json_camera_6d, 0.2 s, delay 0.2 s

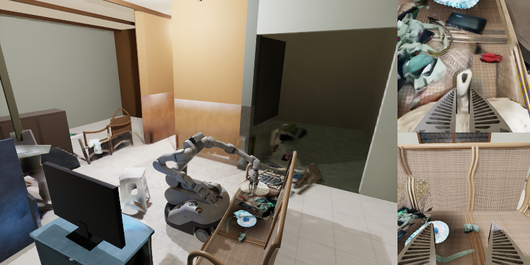R 171 586 1809, 84 48 -27, -43 28 -86, 118. L 578 658 2325, -19 98 -8, -89 -14 43, 26. Camera 1359, 0 -95 -30
{"right": {"position": [0.171, 0.586, 1.809], "rotation": [0.332, -0.833, -0.442, -0.432, 0.283, -0.856], "gripper": 0.118}, "left": {"position": [0.578, 0.658, 2.325], "rotation": [-0.409, -0.154, -0.900, -0.893, -0.136, 0.429], "gripper": 0.026}}

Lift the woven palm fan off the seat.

{"right": {"position": [0.171, 0.586, 1.809], "rotation": [0.332, -0.833, -0.442, -0.432, 0.283, -0.856], "gripper": 0.118}, "left": {"position": [0.574, 0.636, 2.312], "rotation": [-0.410, -0.154, -0.899, -0.892, -0.136, 0.430], "gripper": 0.000}}
